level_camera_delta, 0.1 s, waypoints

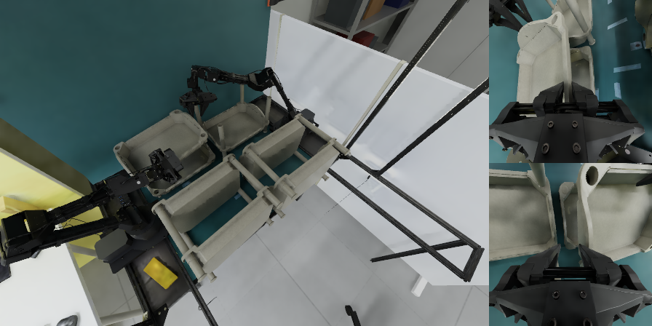R -241 625 715, -15 96 -23, -75 -26 -61, 41. L -306 678 473, 23 58 78, 55 58 -60, 16. Camera 867, 0 83 56, 100 0 0

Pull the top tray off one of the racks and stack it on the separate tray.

R501488482497497504501 L505514502496503506484
